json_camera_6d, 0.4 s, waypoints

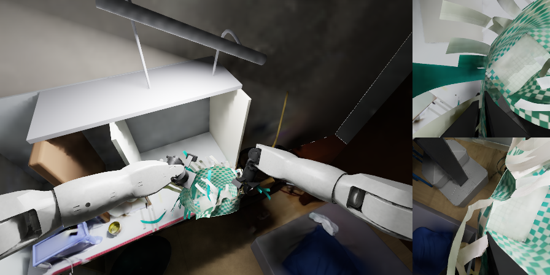R 158 263 853, -30 90 31, -70 -43 57, 13. L -84 198 825, 15 45 88, 90 30 -31, 7. Base. Camera 958, 0 -67 -74
{"right": {"position": [0.158, 0.263, 0.853], "rotation": [-0.648, 0.043, -0.761, -0.700, -0.428, 0.572], "gripper": 0.013}, "left": {"position": [-0.084, 0.198, 0.825], "rotation": [0.402, -0.842, 0.359, 0.902, 0.298, -0.311], "gripper": 0.007}, "base": [0.000, 0.000, 0.000]}

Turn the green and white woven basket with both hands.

{"right": {"position": [0.181, 0.302, 0.827], "rotation": [-0.767, -0.117, -0.631, -0.481, -0.546, 0.686], "gripper": 0.000}, "left": {"position": [-0.044, 0.190, 0.843], "rotation": [0.623, -0.734, 0.270, 0.750, 0.463, -0.473], "gripper": 0.000}, "base": [0.000, 0.000, -0.001]}
